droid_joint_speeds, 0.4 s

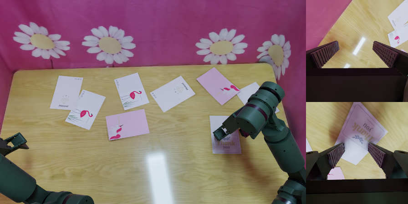R joints -75 101 -132 118 0 -129 15, 387 -243 19, 12 6 -99, -48 88 0, 61. L joints -113 -121 93 -140 49 140 -3, 339 426 100, 26 0 -97, 58 -80 16, 85. Camera 54 36 929, 46 -4 -89, -10 -100 0

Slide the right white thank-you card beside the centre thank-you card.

[0.09, 0.06, 0.01, 0.06, 0.02, -0.16, 0.02, 0.29, 0.00, 0.00, 0.00, 0.00, 0.00, 0.00, 0.00, 0.00]
